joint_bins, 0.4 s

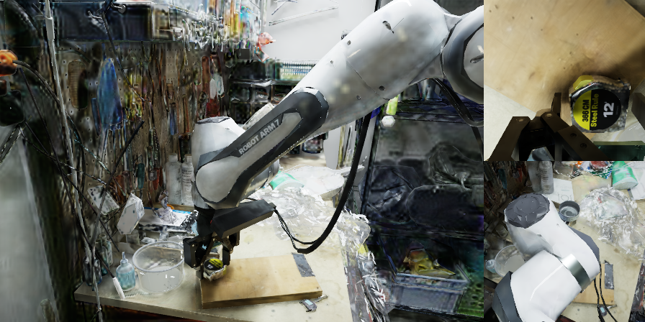R joints 7 27 -2 -106 1 134 14, 638 64 34, 0 0 -100, 16 99 0, 72. Camera 209 528 506, 57 -75 -32, -79 -61 2

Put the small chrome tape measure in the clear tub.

128 127 128 128 128 128 128 193
